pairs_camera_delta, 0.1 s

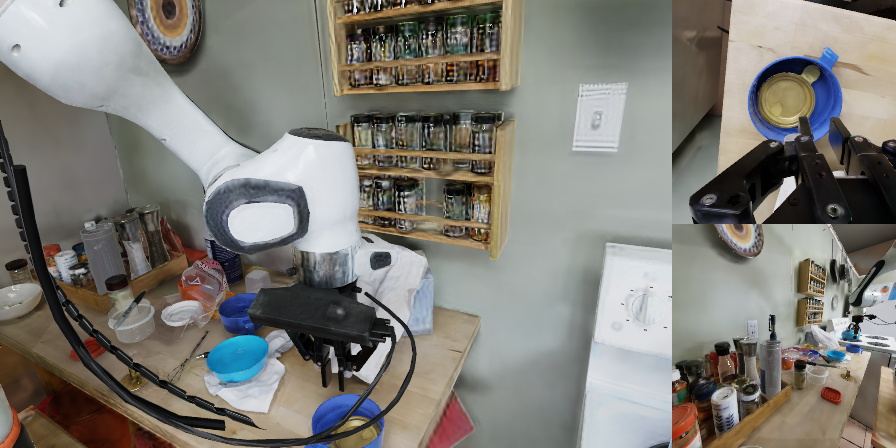R -1 219 609, 6 93 37, -93 -9 36, 21. Camera 547, -8 -93 -36

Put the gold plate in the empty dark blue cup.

position x=-6 y=+22 z=+16 rotation rx=-0.7 ry=-6.9 rz=-2.1
